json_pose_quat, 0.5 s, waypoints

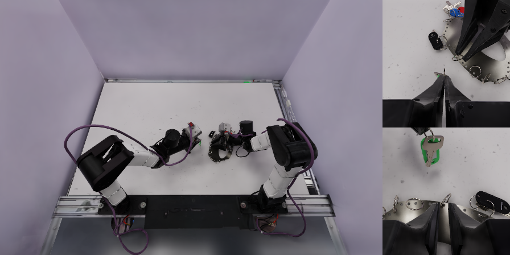R 294 -108 22, 15 93 -32, 99 -17 -1, 10. L 283 -28 83, 52 -80 -31, -84 -55 0, 3. Camera -110 11 854, 52 -1 -86, -1 -100 0
{"right": {"position": [0.294, -0.108, 0.022], "rotation": [0.379, -0.622, -0.522, -0.443], "gripper": 0.010}, "left": {"position": [0.283, -0.028, 0.083], "rotation": [0.280, 0.711, -0.385, 0.517], "gripper": 0.003}}

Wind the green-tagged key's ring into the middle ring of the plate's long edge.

{"right": {"position": [0.295, -0.108, 0.022], "rotation": [0.383, -0.620, -0.522, -0.443], "gripper": 0.000}, "left": {"rotation": [0.282, 0.711, -0.386, 0.515], "gripper": 0.000}}
